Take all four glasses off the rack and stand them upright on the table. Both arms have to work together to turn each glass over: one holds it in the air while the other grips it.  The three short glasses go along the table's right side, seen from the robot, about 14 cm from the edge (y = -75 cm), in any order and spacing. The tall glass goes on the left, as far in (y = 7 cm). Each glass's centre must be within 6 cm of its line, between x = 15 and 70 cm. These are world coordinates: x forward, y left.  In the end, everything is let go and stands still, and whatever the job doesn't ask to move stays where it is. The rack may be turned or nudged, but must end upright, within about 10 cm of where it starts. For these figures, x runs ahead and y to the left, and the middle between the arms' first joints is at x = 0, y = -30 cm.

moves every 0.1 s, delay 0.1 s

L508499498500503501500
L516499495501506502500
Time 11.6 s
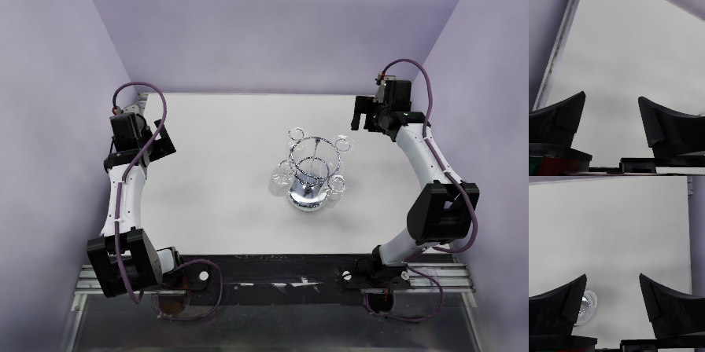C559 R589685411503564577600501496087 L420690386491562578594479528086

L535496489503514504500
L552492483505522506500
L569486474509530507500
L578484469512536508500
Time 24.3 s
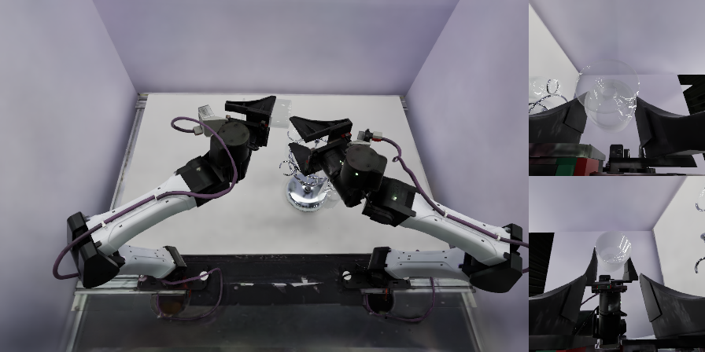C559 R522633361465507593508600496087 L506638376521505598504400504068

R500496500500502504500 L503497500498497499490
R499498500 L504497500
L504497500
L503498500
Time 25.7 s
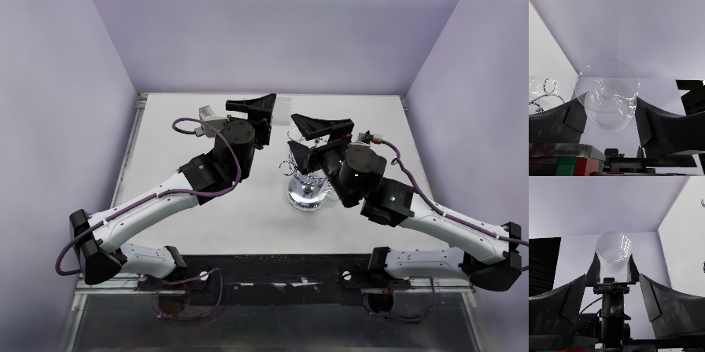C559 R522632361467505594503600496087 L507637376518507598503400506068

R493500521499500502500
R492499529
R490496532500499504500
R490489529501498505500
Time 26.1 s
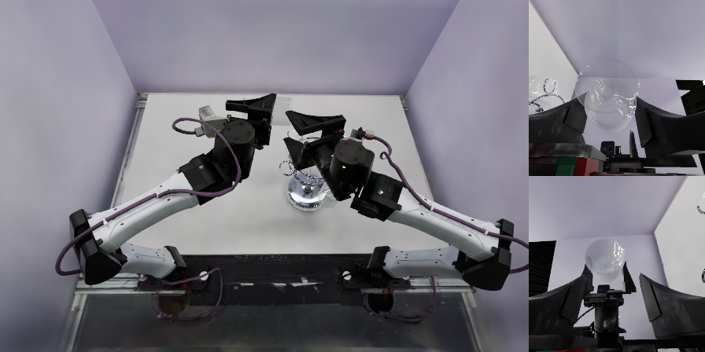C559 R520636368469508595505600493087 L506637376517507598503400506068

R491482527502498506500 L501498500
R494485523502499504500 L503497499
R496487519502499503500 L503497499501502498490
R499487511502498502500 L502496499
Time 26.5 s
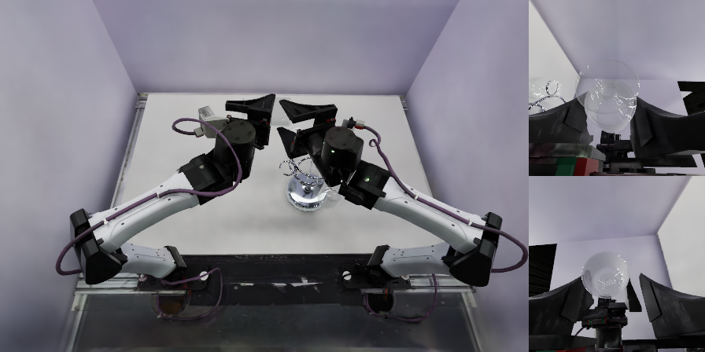C559 R516636376468507594502600493087 L506638377516507598504400507068

R500488506 L501496499
R502488504 L500497499
R502489503 L500497500
R502490503
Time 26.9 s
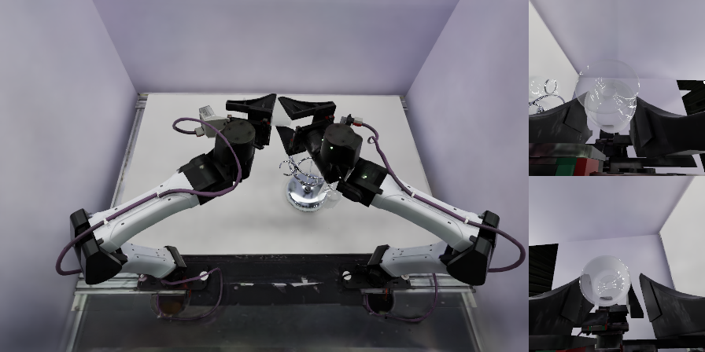C559 R516636377467506594500600494087 L507637377518507598503400506068

R502490503
R502492502
R502494501 L499502500
R501497500 L498504500
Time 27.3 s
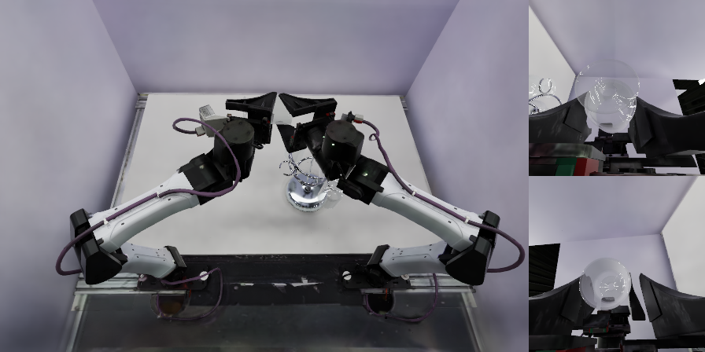C559 R516634378466505594500600494087 L507636377518505598500400505068

L498504500
L498505500
L498505500
R501498500 L498504500
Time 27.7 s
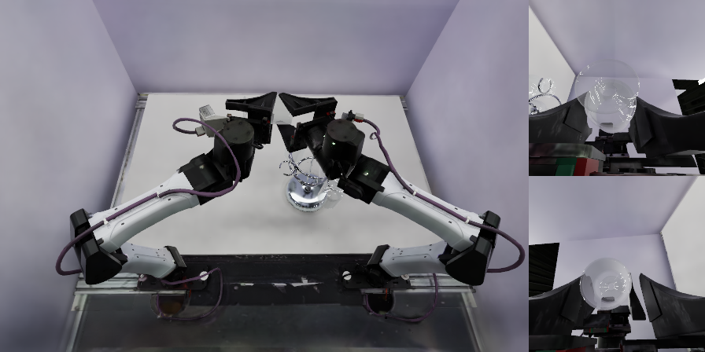C559 R516634378466506594501600494087 L507636377518505598500400505068

R501498500 L499504500
L499504500
L499504500
L499503500
L499502500
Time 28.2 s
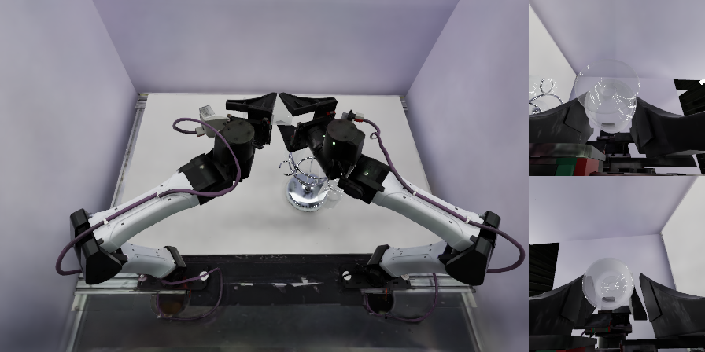C559 R516633378466506594501600494087 L507636376518506598501400506068

hold
hold
hold
R501499500500501500468
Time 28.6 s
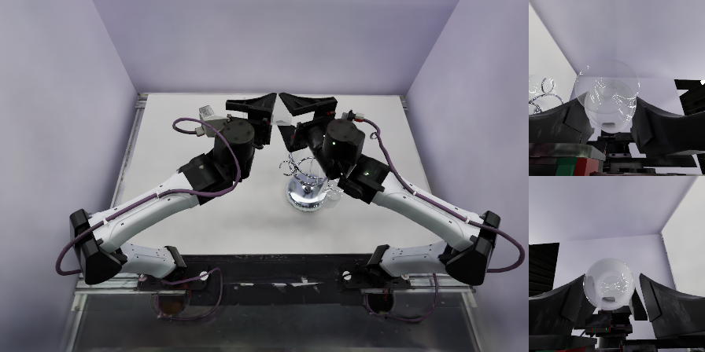C559 R516633378466506594501600494087 L507636376518506598501400506068

R501499500500501500468
R501499499500501500477
R500501499500500500488
R500501499500500500488
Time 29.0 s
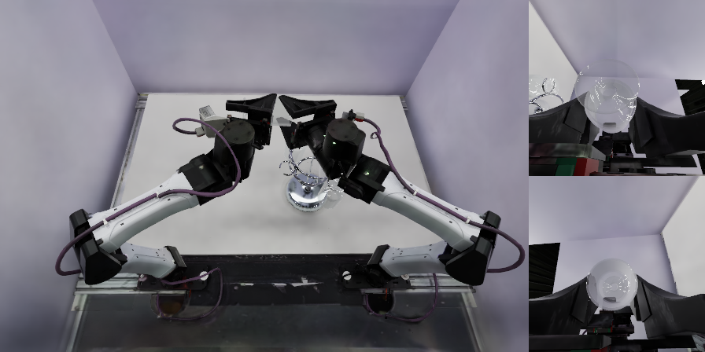C559 R516633378466505594500600495068 L507637376518506598502400506068

R500501499500500500488
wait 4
L500500500500500500520
L500500500500500500520
L500500500500500500517
R500498500 L500504501
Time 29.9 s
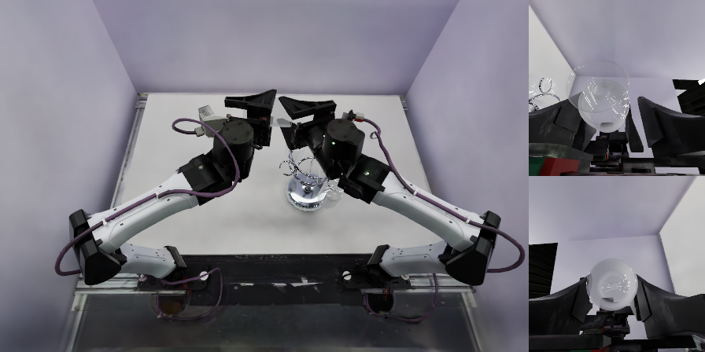C559 R516634378467506594502600494068 L507636376518505598500400505085

R500498500 L501504501
R500498500 L501504501
R500497500 L501504501
R500498500 L501504501
R500498500 L501504501
R500498500 L500504498
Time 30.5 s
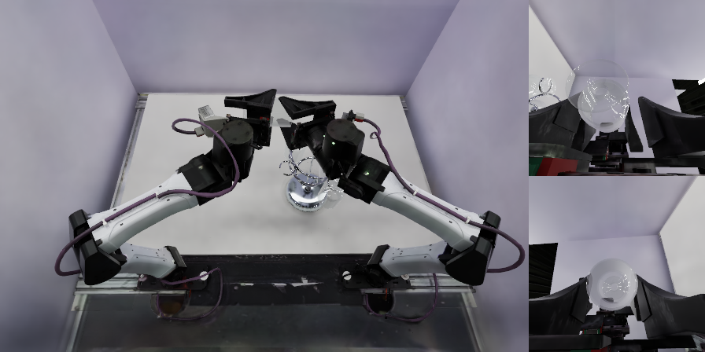C559 R516634378467506594502600494068 L507636376518505598500400505086

R501497500 L499503496
R506497500 L495502487
R510497500 L491501478
R521497502501501499490 L488504472500502504500
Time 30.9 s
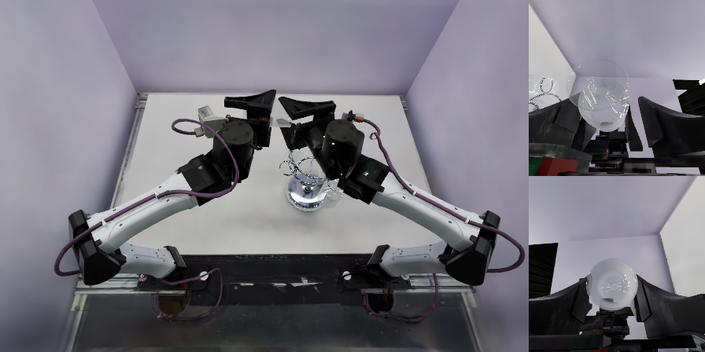C559 R516634378467506594502600494068 L506636375518506598501400505086

R531497507502502497490 L486506472501504506500
R542501520503507490490 L492515487503509514500
R547505528504509482490 L502526500505514523500
R551514540503511472490 L516539517509523533500
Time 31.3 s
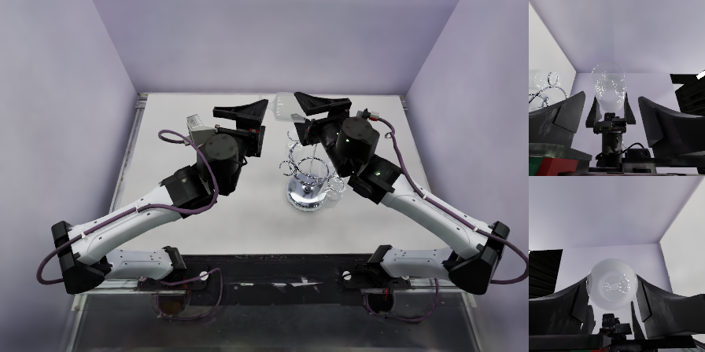C559 R528633382474504597503600497068 L501635368523504597504400503086

R554522548502513465490 L525545529513529538500
R556530552499512460490 L531547531518537540500
R554535554497511457490 L537547529521543540500
R552541552493508457490 L537545523526548537500
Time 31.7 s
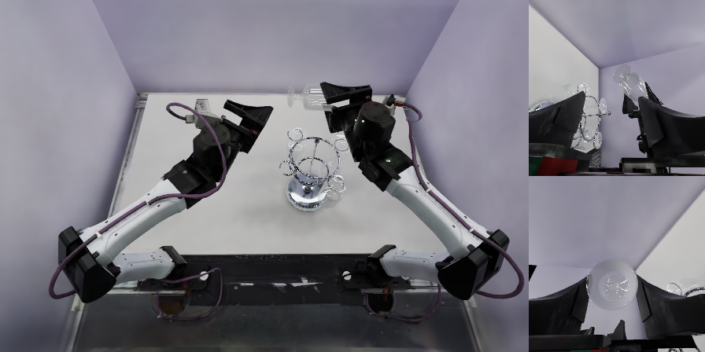C559 R548640397495508600532595494068 L501649379539508592536407492086

R553540549492506458490 L534541519530551534500
R554538545491503460490 L529538515535553529500
R555537543490501462490 L526536512538554525500
R555538542490498465490 L522532509543554520500
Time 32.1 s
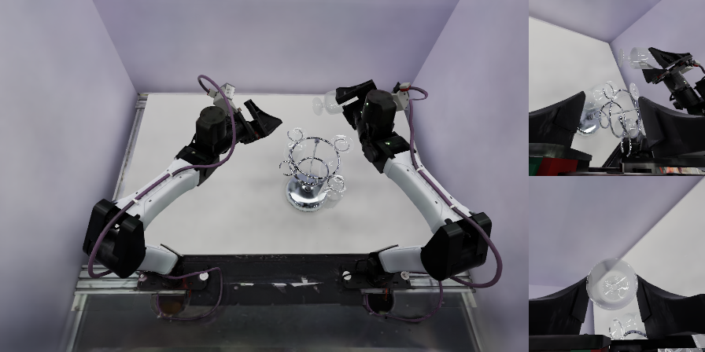C559 R568658412511521597564573477068 L506666392570512570554427458086

R555538541490497467490 L520525507546554515500
R556538539490495469490 L519516506551553509500
R556536539490493470490 L517514505553551504500
R557534538491491472490 L515514502550546501500
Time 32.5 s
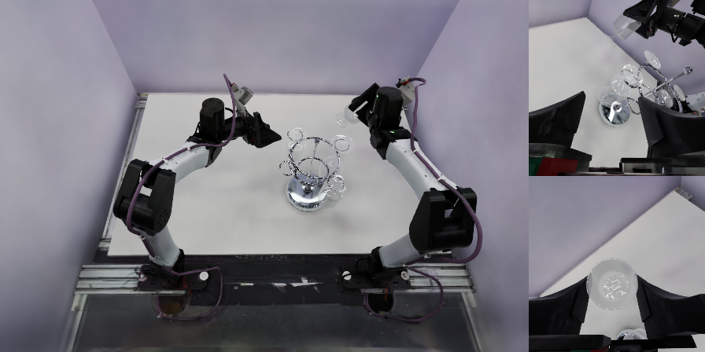C559 R588677422522533592582545464068 L511681401594509534534453419086

R558534539492490473490 L512516499545541499500
R559535538493489474490 L508509496536531497500
R559536538494488475490 L505503496528523497500
R552532535496487478490 L501498496519514497500
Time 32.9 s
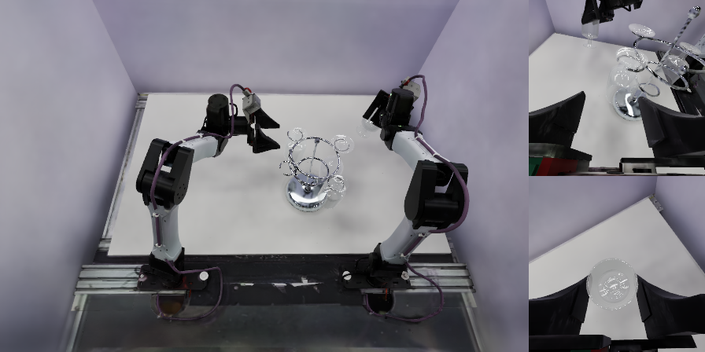C559 R608695430526542587591519463068 L516687403600502501501484401086

R547529533498487481490 L500495499513509498500
R532520527501488485490 L499495501508505498500
R520514524503490489490 L499498503505503499500
R508507519505492492490 L499499504503502500500
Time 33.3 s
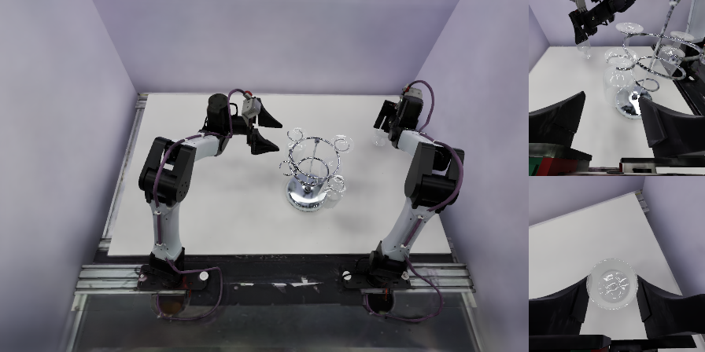C559 R623711435527546585595502469068 L517686402600500492492496400086

R502504517506493495490 L499501504
R501503513506495497490 L499501504
R501506510504496498490 L499503502
R501510506502497499490 L499504500
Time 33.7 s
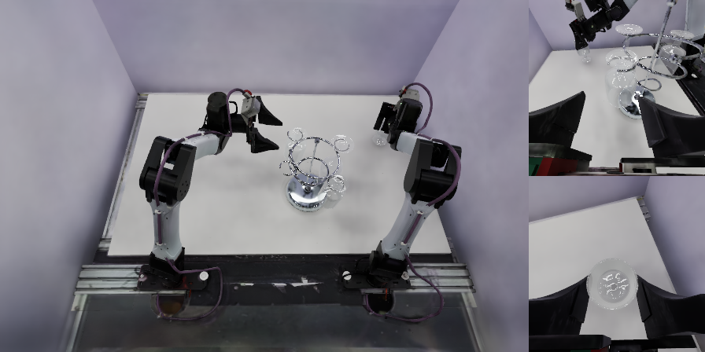C559 R624713439525542587596499473068 L517685403600499491491500400086

R501513504501497499490 L500503499
R500513502
R500510502
R500510501
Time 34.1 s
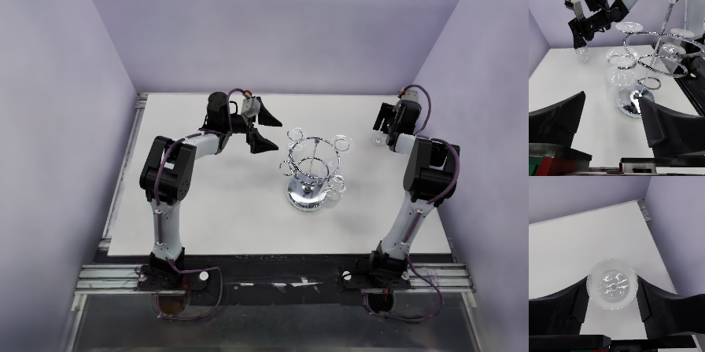C559 R625714440525540588596498473068 L517686403600500491491498400086

R500510501
R500510500498498500490
R500510500498498500490
R500510499498498500490
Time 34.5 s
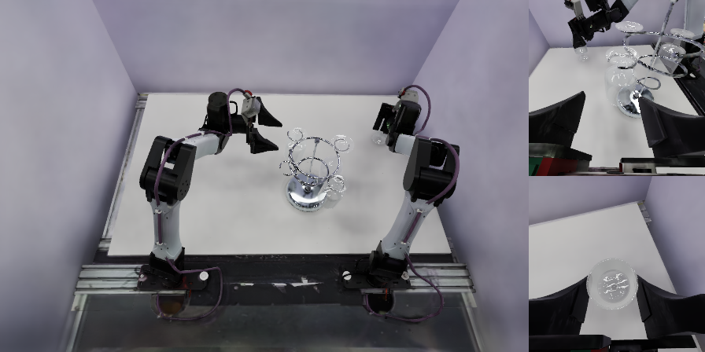C559 R625714440525539589597498474068 L517686403600500491491498400086

R500510499497498500490
R500510498497499501490
R500510497496500501490
R500509496496500501490
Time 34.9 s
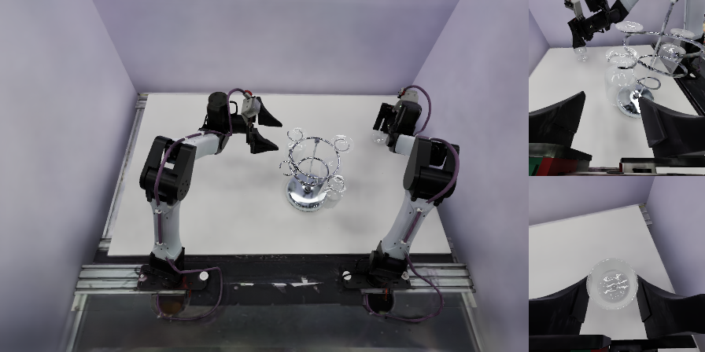C559 R625714441523537590597498476068 L517686403600500491491498400086

R500509496496500501490
R499509496496500501490
R499509496496500501490
R499509496496501501490
R499509496496501501490
R499509497496501501490
R499509497496500501490
R499508497497500501490
R499508496497500501490
R499508496
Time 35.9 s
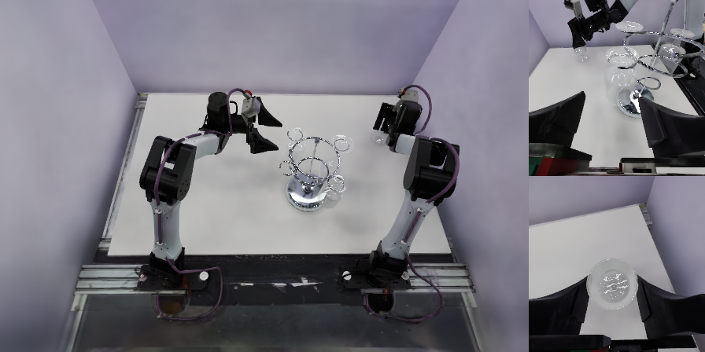C559 R625714441523538590597498476068 L517686403600500491491498400086

R499507497
R499507497
R499507497
R499507497
R499506497498500500520 L503501499501502499500
R499506497498500500520 L505502498501505499500
R499505498499500500517 L512505496501510499500
R501483506506500498500 L518511494500515500500
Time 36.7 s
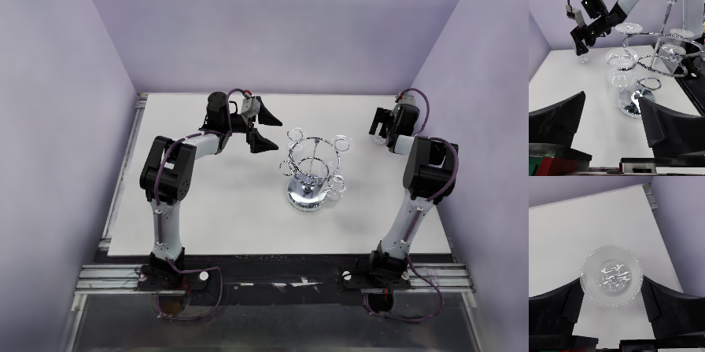C559 R624723437522548585597498476086 L517685403599499490490500401086

R503464514512500497500 L525515491499517500500
R504461516514500497500 L531518485498519501500
R503455514513500497500 L532515483498515501500
R502451511513500497500 L531511484498511501500
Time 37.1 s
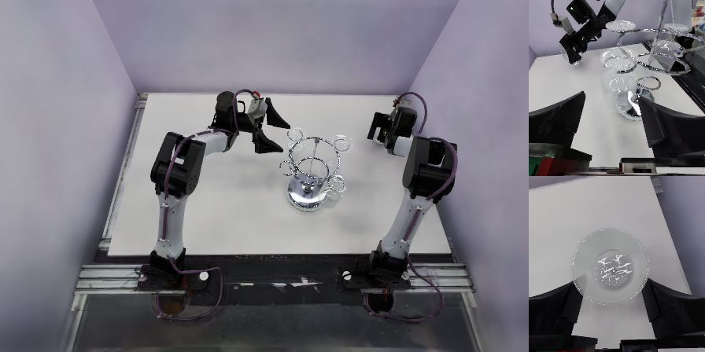C559 R623726436521551584597498476086 L524689402597499476476502403086

R501443504511500497500 L526508487498506501500
R500440498510500498500 L523507491498504501500
R498445493507500498500 L517509495497502501500
R498453490504500499500 L513510498497501502500
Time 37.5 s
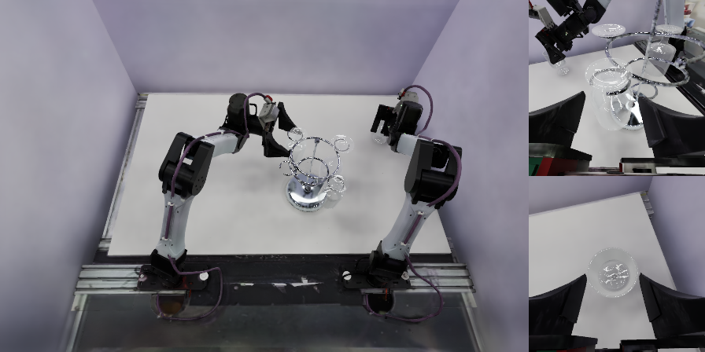C559 R624713437522543587597498476086 L532689397595499468468503405086

R498469491 L509511500497500502500
R498481492 L507509501497499501500
R499489496 L506507501497499501500
R500491499 L506507501
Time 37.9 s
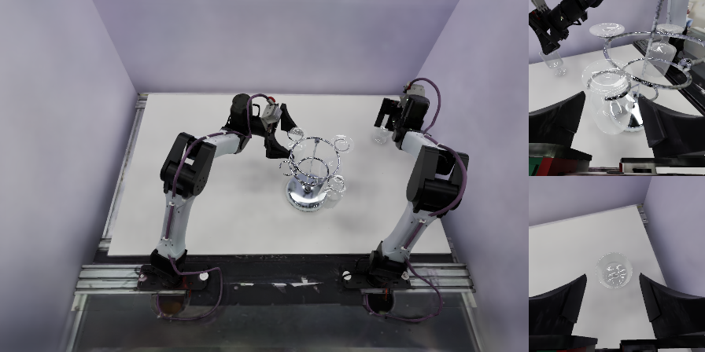C559 R623704434522542588597498476086 L533689397595499468468503405086

R500489501 L506508501497500501500
R501487502503500499500 L506508500497500501500
R501486503504500499500 L505507500497500501500
R501486503504500499500 L503503500
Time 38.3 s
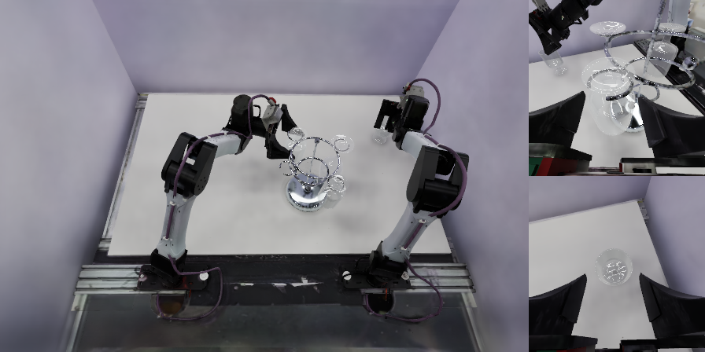C559 R623705433522544587597498476086 L534691397595499468468501405086

R501486503504500499500 L501499501
R501488503503500499500 L500497502
R501491503 L500498501
R501494503
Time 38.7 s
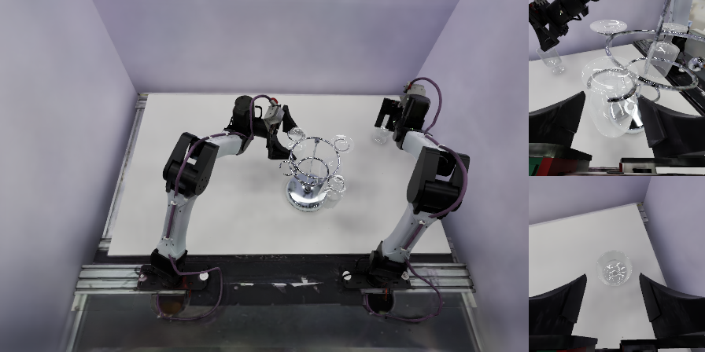C559 R623703433522542588597498476086 L535691397595499468468500405086

R501496503
R501496502
R500497502
hold
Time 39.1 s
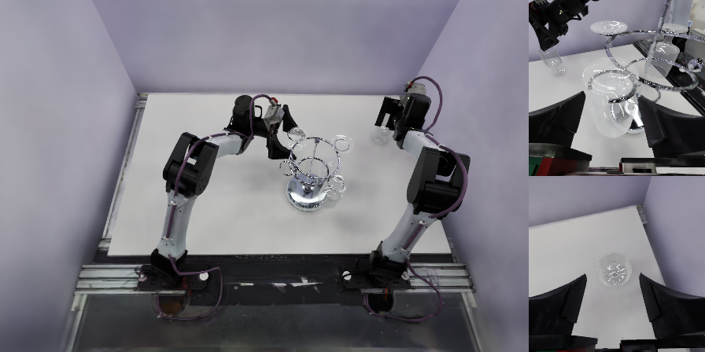C559 R623702434523541588597498476086 L535691397595499468468500405086

hold
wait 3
L499501500500500500468
L499501500500500500468
L499501500500500500477
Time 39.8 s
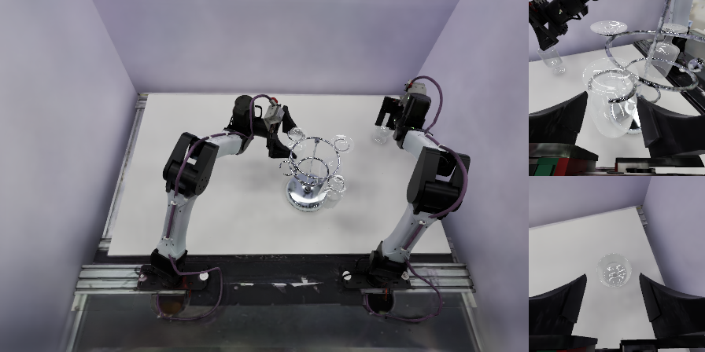C559 R623702434523541588597498476086 L535691397595499468468500405072

L499501500500500500489
L499501500500500501488
L499501500500500501488
hold
hold
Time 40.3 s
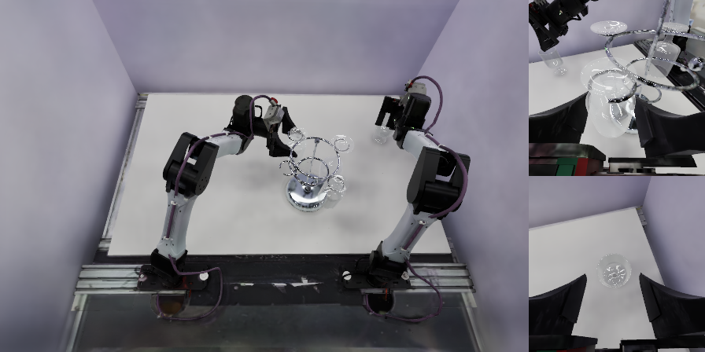C559 R623702434523541588597498476086 L535691397595499468468502405067

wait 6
L498500498
L498499498
L496496497
L494493496
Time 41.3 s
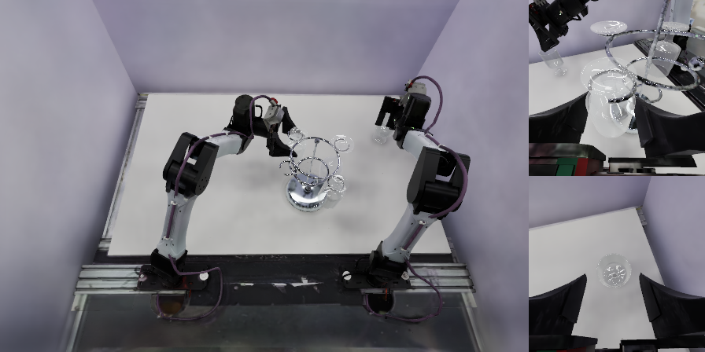C559 R623702434523541588597498476086 L535691397595499468468502405067

L493492495
L493490494
L493489495
L492489497499500500490
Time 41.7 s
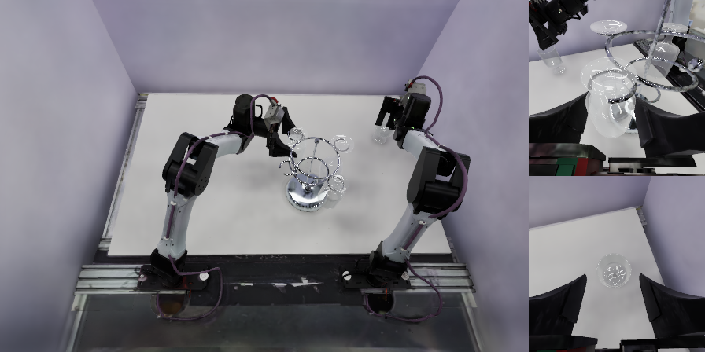C559 R623702434523541588597498476086 L534691397595500468468500405067

L490488501500499500490
L488487505500498500490
L486485510501497499490
L484484514501496499490
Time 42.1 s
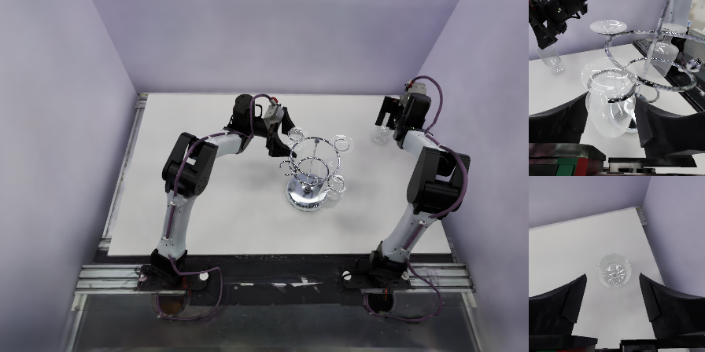C559 R623702434523541588597498476086 L534691397595500468468499405067

L482483517501495499490
L481482520502495499490
L480481523502495499490
L482482522502495499490
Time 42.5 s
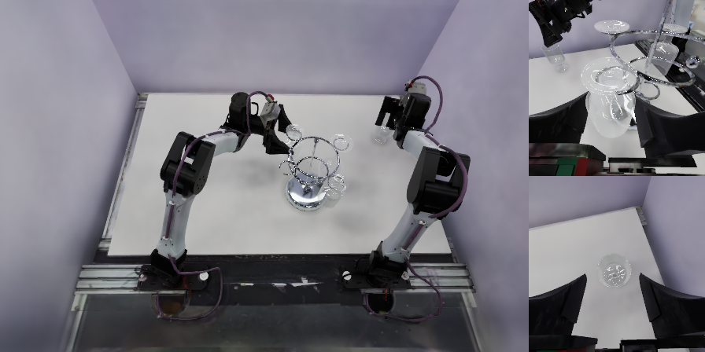C559 R623702434523541588597498476086 L531690400595500470470499405067

L487483519501495499490
L490485515501496499490
L495487510
L497488508
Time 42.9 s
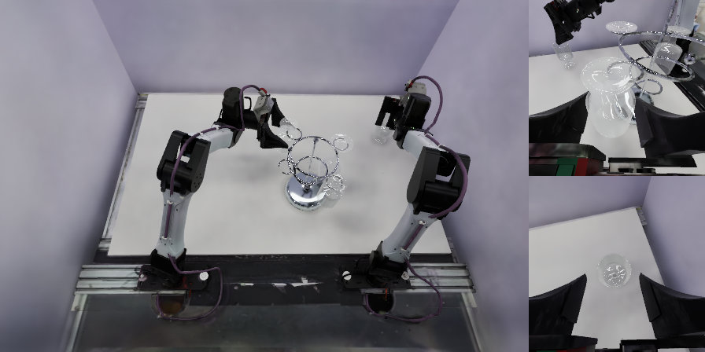C559 R623702434523541588597498476086 L527689404596499474474498404067

L498488507503499499490
L498489507503499499490
L498488507503499499490
L498489506504499499490
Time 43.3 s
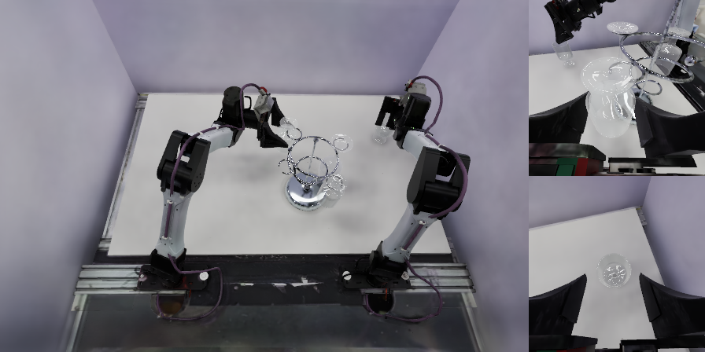C559 R623702434523541588597498476086 L527688404597500474474496404067

L498490505504499499490
L498494503503499499490
L499495501
L500495500
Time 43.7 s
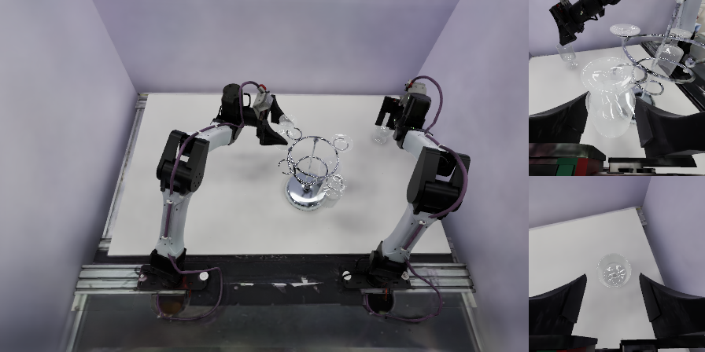C559 R623702434523541588597498476086 L526687406597500475475498403067

L500495500
L500495500
L500495500
L500496500
L500496500
L500496500
L500497499
